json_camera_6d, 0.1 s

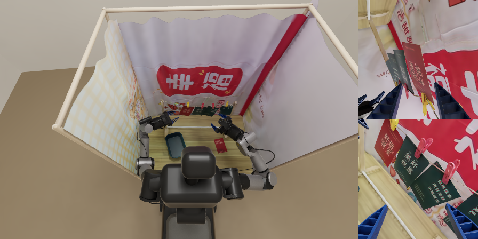R 281 4 1193, -49 -46 74, 66 -75 -3, 85. L -24 -36 1281, 80 -36 49, -48 -87 14, 46. Camera 1456, -2 -47 -88
{"right": {"position": [0.281, 0.004, 1.193], "rotation": [-0.570, -0.472, -0.672, 0.661, -0.749, -0.035], "gripper": 0.085}, "left": {"position": [-0.024, -0.036, 1.281], "rotation": [-0.374, 0.344, 0.861, -0.477, -0.868, 0.140], "gripper": 0.046}}

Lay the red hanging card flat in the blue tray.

{"right": {"position": [0.252, -0.001, 1.193], "rotation": [-0.672, -0.372, -0.640, 0.527, -0.848, -0.060], "gripper": 0.078}, "left": {"position": [-0.024, -0.036, 1.281], "rotation": [-0.373, 0.345, 0.861, -0.477, -0.868, 0.141], "gripper": 0.046}}
